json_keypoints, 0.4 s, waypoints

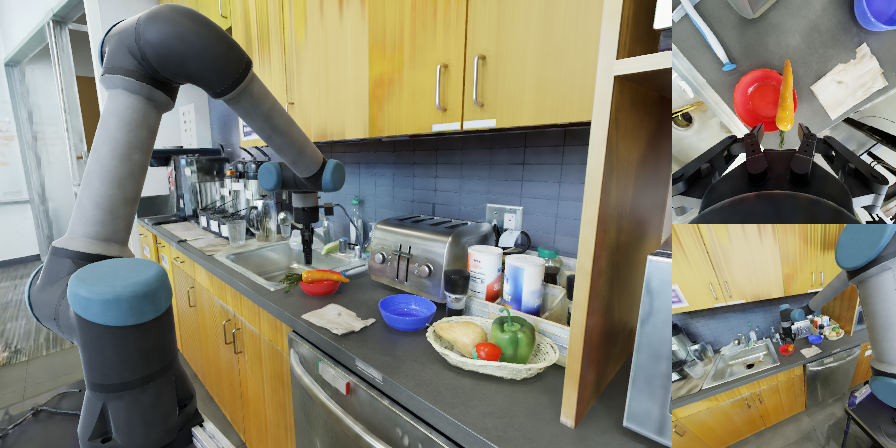R 508 304 120, 0 -1 -100, -58 -81 1, 55. Camera -55 -538 416, 61 77 -19, 78 -63 -2
{"arm": {"points": [508.4, 305.3, 240.1, 530.1, 334.7, 119.9, 486.7, 274.0, 120.3]}}

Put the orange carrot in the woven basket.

{"arm": {"points": [505.1, 295.9, 194.0, 526.8, 325.6, 73.8, 483.3, 264.9, 74.2]}}
